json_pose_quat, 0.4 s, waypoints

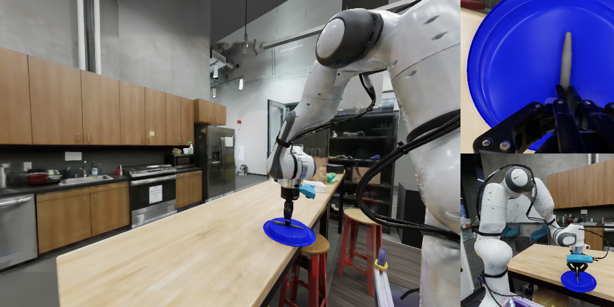R 363 -314 40, 0 1 -100, -19 98 1, 9. Camera 151 391 393, 61 -79 -6, -79 -62 2
{"arm": {"position": [0.363, -0.314, 0.040], "rotation": [0.002, -0.097, 0.995, 0.003], "gripper": 0.009}}

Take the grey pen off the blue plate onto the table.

{"arm": {"position": [0.381, -0.320, 0.065], "rotation": [-0.002, -0.091, 0.996, 0.003], "gripper": 0.000}}
